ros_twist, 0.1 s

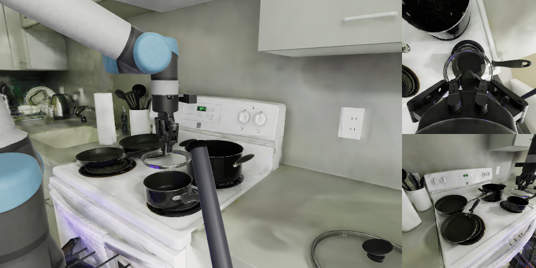R 391 16 171, -1 0 -100, -37 -93 0, 28. Camera -76 -496 378, 75 61 -24, 63 -78 0

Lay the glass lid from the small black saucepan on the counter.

twist: {linear: {x: -0.003, y: -0.004, z: 0.001}, angular: {x: 0.00, y: 0.00, z: 0.00}}
gripper: {position: 0.000}
